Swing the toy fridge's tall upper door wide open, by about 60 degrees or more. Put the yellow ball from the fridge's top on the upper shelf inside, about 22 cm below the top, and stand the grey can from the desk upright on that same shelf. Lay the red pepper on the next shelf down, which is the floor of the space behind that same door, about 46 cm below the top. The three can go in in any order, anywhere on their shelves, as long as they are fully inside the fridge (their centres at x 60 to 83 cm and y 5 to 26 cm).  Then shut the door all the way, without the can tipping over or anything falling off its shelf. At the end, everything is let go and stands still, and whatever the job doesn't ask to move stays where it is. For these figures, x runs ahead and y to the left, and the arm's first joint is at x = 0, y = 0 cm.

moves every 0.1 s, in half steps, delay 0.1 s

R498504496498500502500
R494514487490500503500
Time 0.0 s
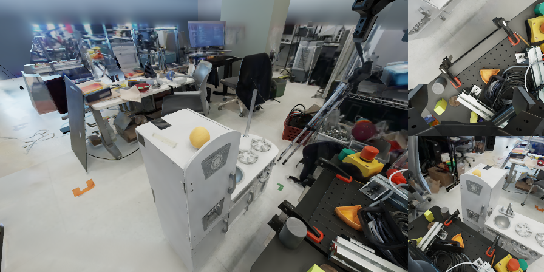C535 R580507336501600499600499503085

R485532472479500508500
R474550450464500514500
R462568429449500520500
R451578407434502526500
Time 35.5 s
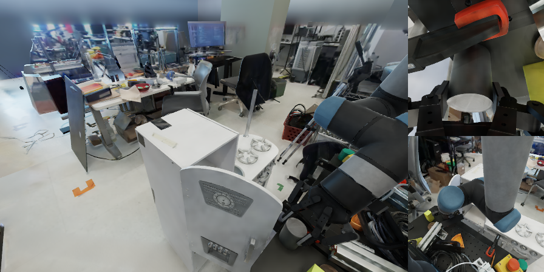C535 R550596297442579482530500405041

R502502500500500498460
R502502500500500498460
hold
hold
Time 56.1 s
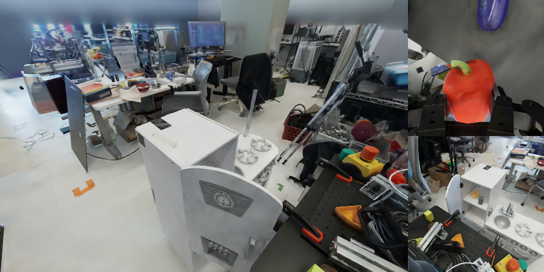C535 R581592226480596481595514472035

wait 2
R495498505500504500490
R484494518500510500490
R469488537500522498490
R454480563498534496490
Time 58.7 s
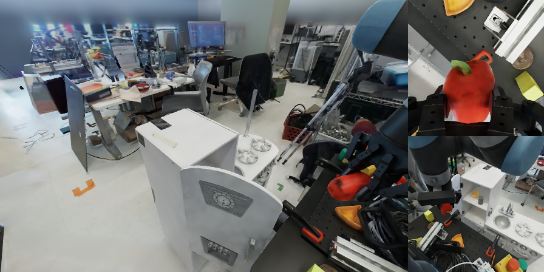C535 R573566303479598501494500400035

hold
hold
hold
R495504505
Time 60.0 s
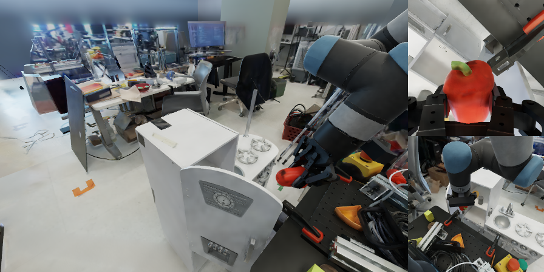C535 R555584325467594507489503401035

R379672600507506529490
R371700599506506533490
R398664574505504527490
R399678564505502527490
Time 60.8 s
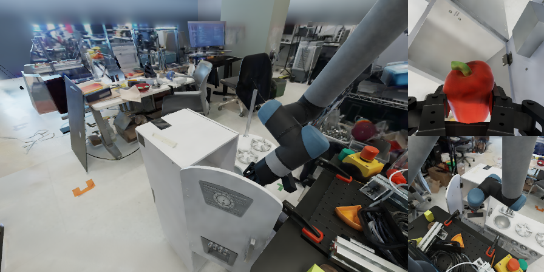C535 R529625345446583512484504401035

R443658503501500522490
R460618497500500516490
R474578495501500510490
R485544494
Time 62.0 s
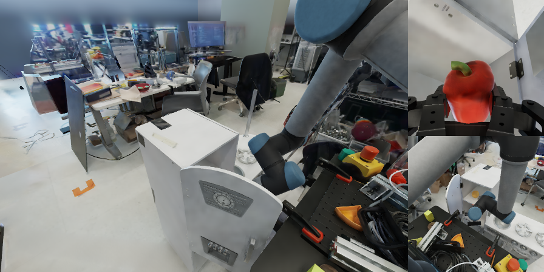C535 R520649346437576513484504401035

R489520511504500500490
R455572537513504506490
R414634562527508513490
R376686578538514521490
R393658566532512518490
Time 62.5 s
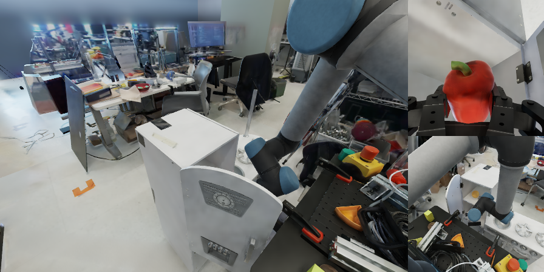C535 R515657350436574518482508402035

R389660555534512522490
R409628537526510521490
R434592526520508517490
R458558515513506512490
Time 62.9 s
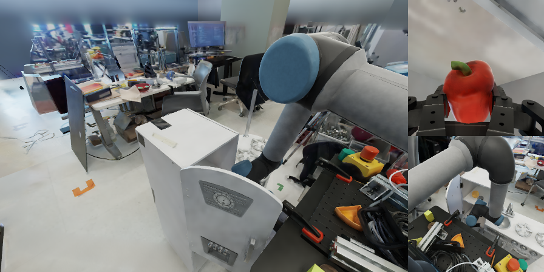C535 R502676357431565530476519405035

R479532509507504507490
R489516505
R496508503
R498504504
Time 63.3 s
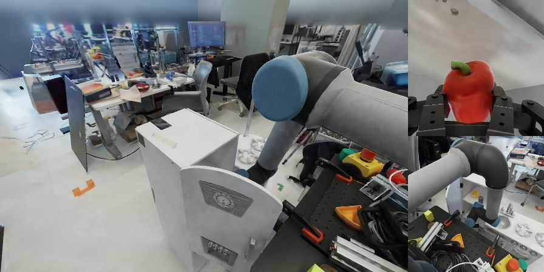C535 R498681358429561534474522406035

hold
hold
hold
hold
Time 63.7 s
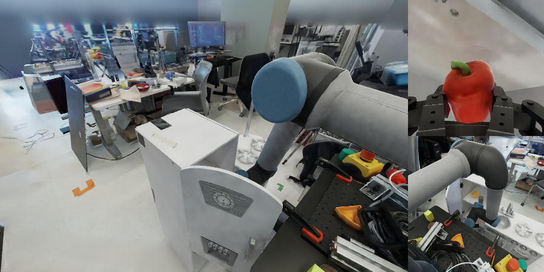C535 R498682358429561535473522406035

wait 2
R496506503
R491514505
R485520508
R487520506
R487520506
R487520505
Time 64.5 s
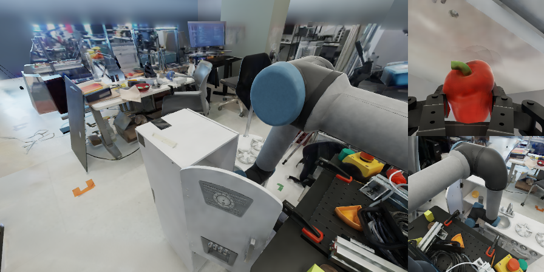C535 R497683359429561535473523406035

R489522505
R491522505
R494516503
R496512502
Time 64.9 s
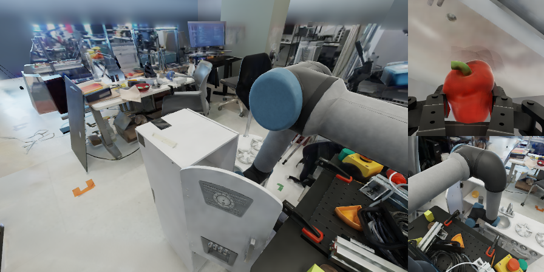C535 R495686360429561535473523406035

R498506500500500500538
R498504498500500500538
R498502498500500500538
R498502498500500500538
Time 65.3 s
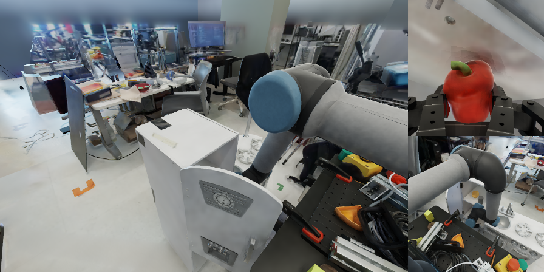C535 R495687360429561535473523406038

R505492495500500500530
R511480493500500500515
R513478494
R515470492
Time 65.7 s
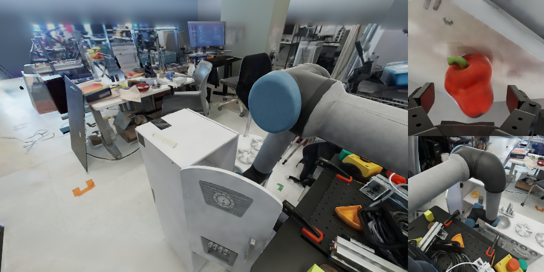C535 R495686359429561535474522406072

R517464492
R515468494
R510474497
R506482499
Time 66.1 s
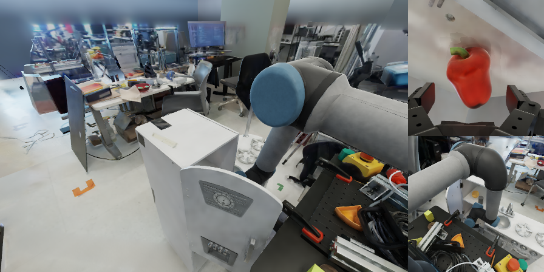C535 R497683358429561535473522406072

R504486502
R502490502
R502492504
R500494502
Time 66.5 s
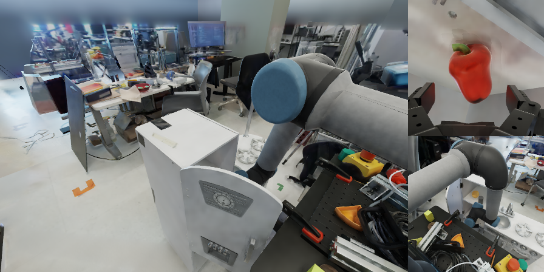C535 R498682358429561535473522406072

hold
hold
hold
hold
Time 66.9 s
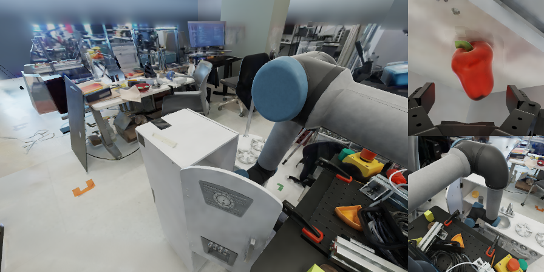C535 R498681358429561535474523406072

hold
R510490497497498496500
R538454488492494487500
R576402473483490476500
R615348450476486469500
R642310427468482466500
R617342434473486473500
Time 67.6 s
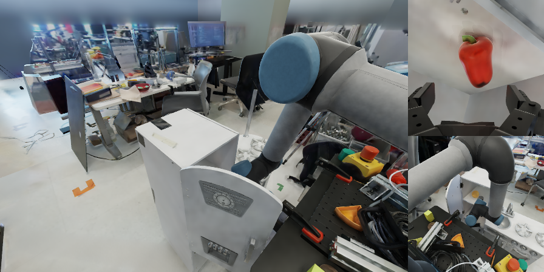C535 R506671356433569529479519404072

R614346425473486477500
R591376433478488483500
R565412449485492488500
R540444467491494493500
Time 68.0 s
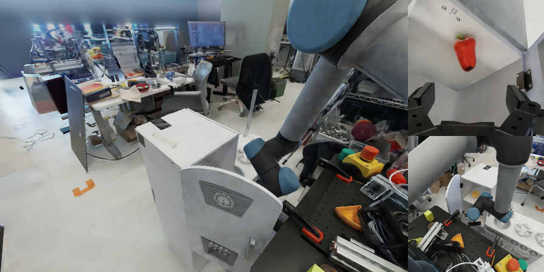C535 R519653347440578517486510402072

R523470481495498495500
R511484489
R505492495
R502496498
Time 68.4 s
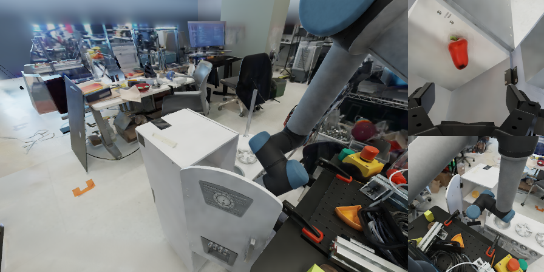C535 R523648344441580513488508401072

hold
hold
hold
hold
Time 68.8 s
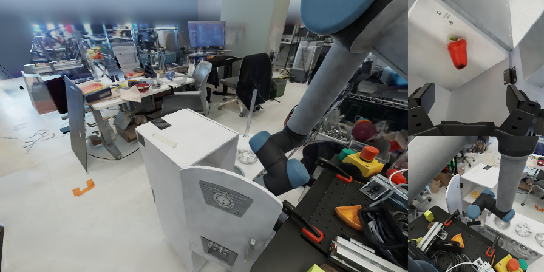C535 R523647344442580513488507401072

hold
R500492502
R495464505
R491420507500502502500
R489368509498504504500
R487318505498506504500
R491276493495508505500
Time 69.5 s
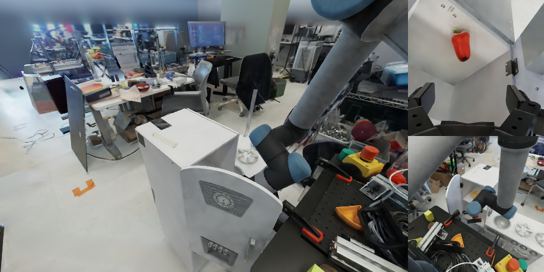C535 R522639345441580513487507401072

R497244477495510505500
R501296476495508505500
R509286461495508505500
R519282446495508505500
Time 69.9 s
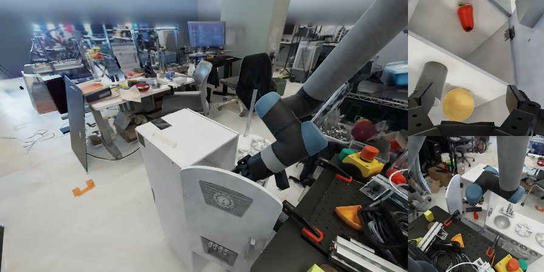C535 R522615345440579514483505402072

R529270429495510505500
R539270414495510505500
R546286405495510505500
R548314403495508505500
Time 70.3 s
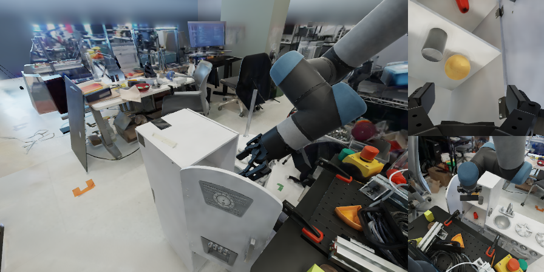C535 R525585337439578515479503402072

R543350413495506505500
R535392432496504503500
R522432452
R514462471
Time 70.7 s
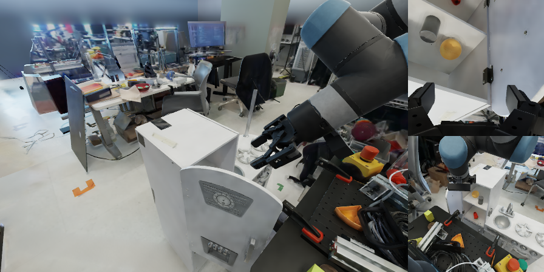C535 R530565327438577516476501403072

R506482483
R503492490
R501498492
R501500494
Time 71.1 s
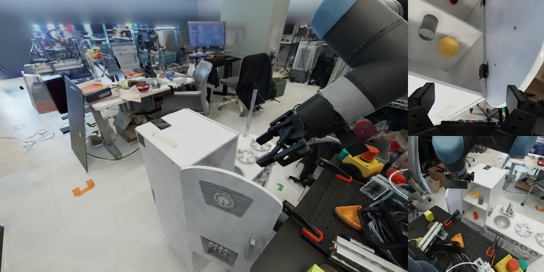C535 R531562325438577516475500403072

R498500496
hold
hold
hold
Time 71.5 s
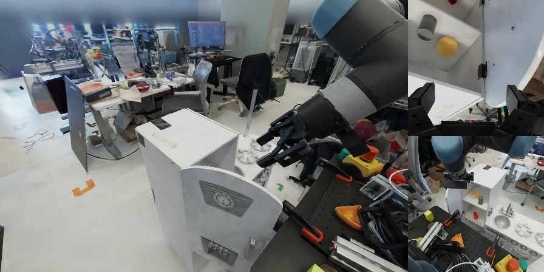C535 R531562324438577516476500403072

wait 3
R493502493500506498500
R486504484500510498500
R477506477498516496500
R480504481500514496500
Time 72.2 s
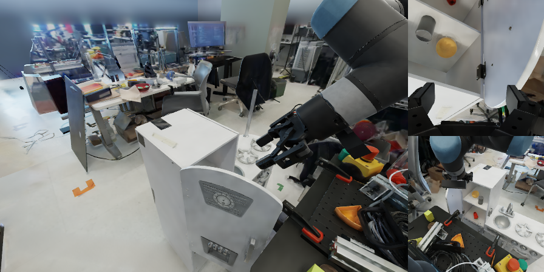C535 R530562323438577516474500403072

R476504479500514496500
R475506477498516496500
R471506474498518496500
R469514476498518496500
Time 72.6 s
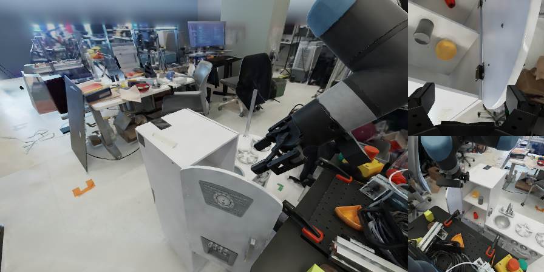C535 R528563321441578519469500405072

R468520478499516494500
R468524482499514494500
R471532488499510494500
R474536495498508496500
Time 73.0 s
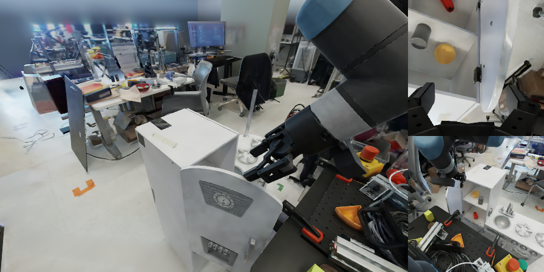C535 R524565317444580523462500408072

R478540499498506496500
R483542510498502496500
R486542516498498496500
R489540521500494496500
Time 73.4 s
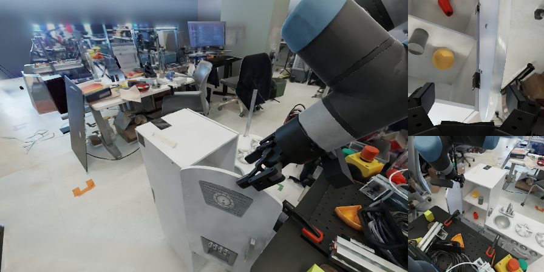C535 R522570317446581523459499409072

R494530530500488498500
R499520538500482498500
R503510545500476500500
R504504549500472500500
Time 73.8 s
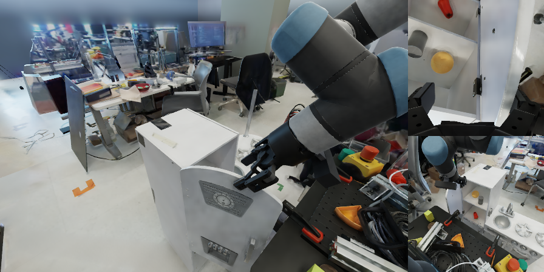C535 R521574319447582521464500407072

R504502549500468500500
R504500551502466500500
R503500539502472500500
R501500540502472500500
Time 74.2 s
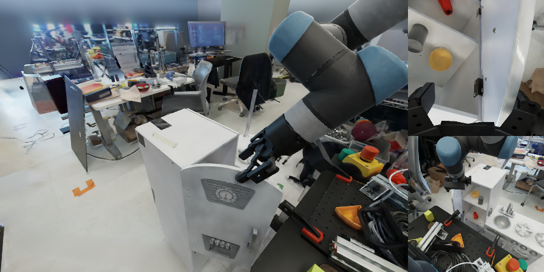C535 R521574325445582514476500403072

R501500540500470500500
R499500544500468500500
R496500548500466500500
R496500550500464500500
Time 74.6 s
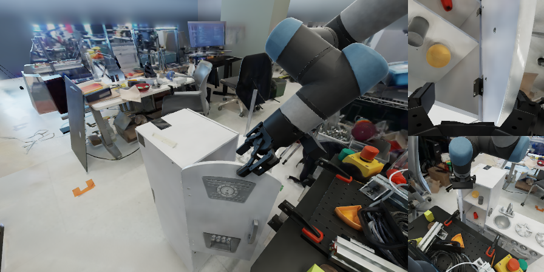C535 R521574329444582508486500401072

R494500552500464500500
R492500551500462502500
R490500551500462502500
R490498551500462502500
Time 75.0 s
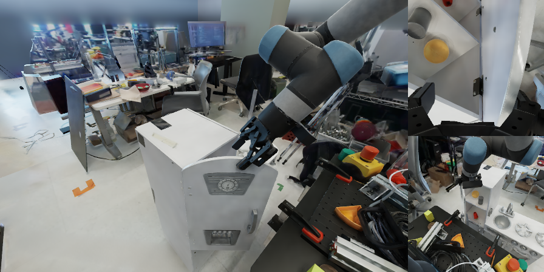C535 R521574335443582498503500400072

R488498551500462500500
R486500549500462500500
R484500548502464500500
R487500537502472500500
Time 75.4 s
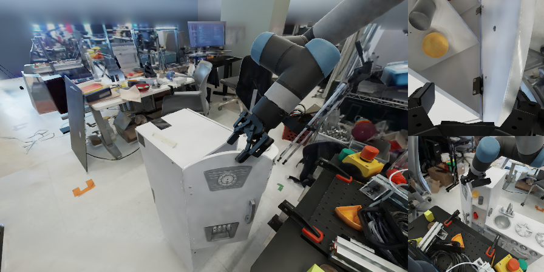C535 R519574340444582489519499402072

R485500537500472500500
R483500536500472500500
R481500540500468500500
R484500532500474500500
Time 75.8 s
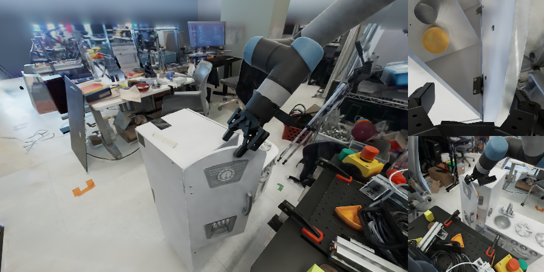C535 R518574344445582483530500404072

R482500534500472500500
R480502534500472502500
R477502538500468502500
R473502539500466502500
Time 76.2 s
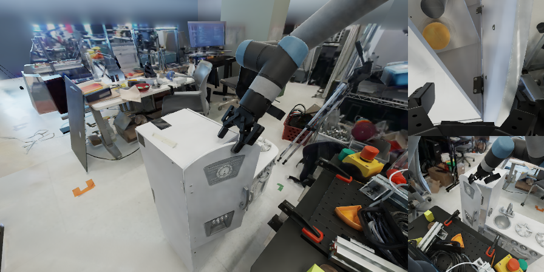C535 R515574348448582476542500409072

R471500539500464500500
R471500539500462500500
R469500537500464500500
R470502535500466500500
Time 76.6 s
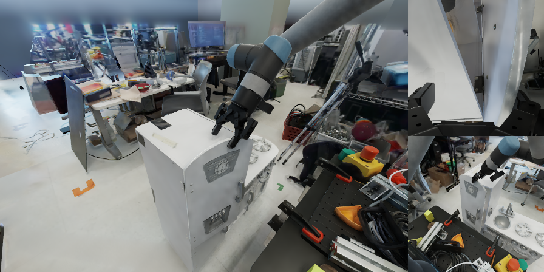C535 R512574353452582468555500416072

R472502529500470500500
R477502525502476500500
R479502522502480500500
R482502518502482500500
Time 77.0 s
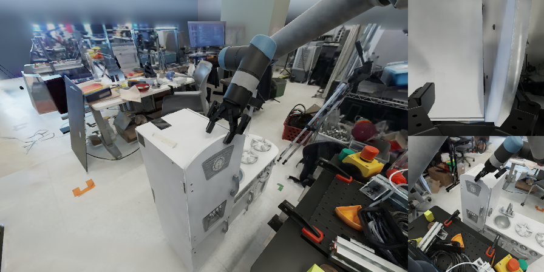C535 R508574356456582462565500424072

R486502514500486500500
R491502509500490500500
R500492502500494500513
R509484495500498500513
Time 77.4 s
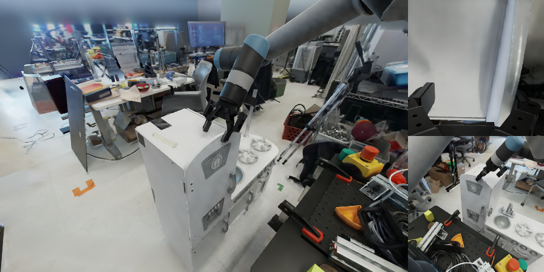C535 R506574358459582460569500428072

R511478493500498500513
R517470496500500500513
R518464498
R518464502
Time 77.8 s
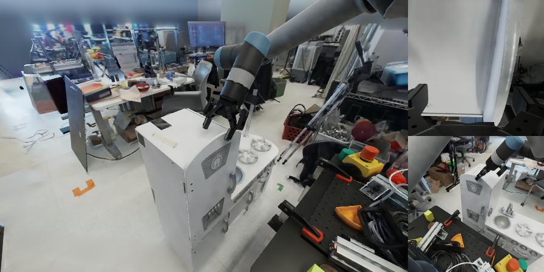C535 R507572357459582459570500429085

R519462506
R521460509
R519462508
R521460509
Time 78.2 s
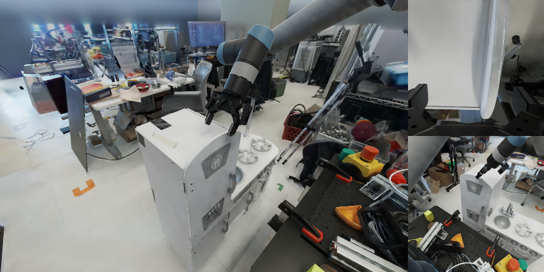C535 R509568358459582459570499429085

R521458509
R519462508
R515470508
R511480505
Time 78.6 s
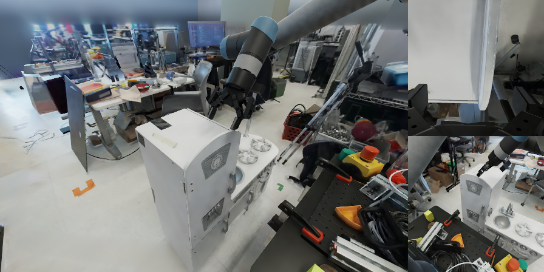C535 R511563358459582459570499429085

R507488505
R506494503
R504496502
R504496502
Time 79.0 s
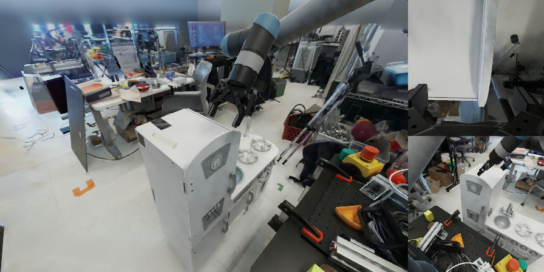C535 R512562359459582459570499429085

R504496502
hold
hold
hold
hold
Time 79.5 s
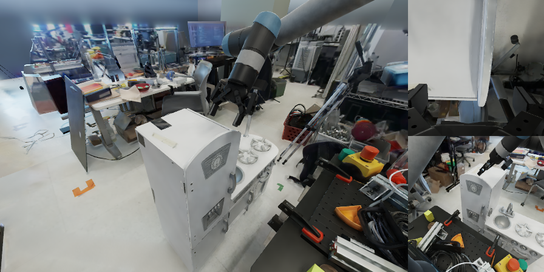C535 R513561359459582460570500429085

hold
hold
hold
hold
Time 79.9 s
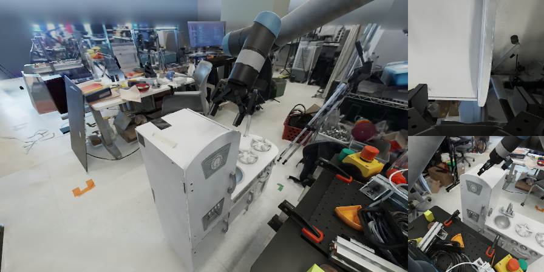C535 R513561359459582460570500429085

hold
hold
hold
hold
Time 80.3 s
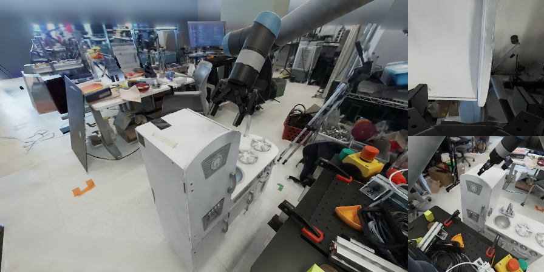C535 R513561359459582460570500429085

hold
hold
hold
hold
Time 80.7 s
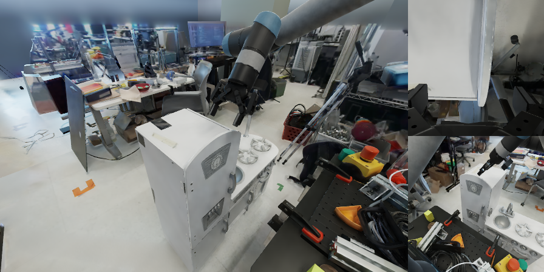C535 R513561359459582460570500429085

done
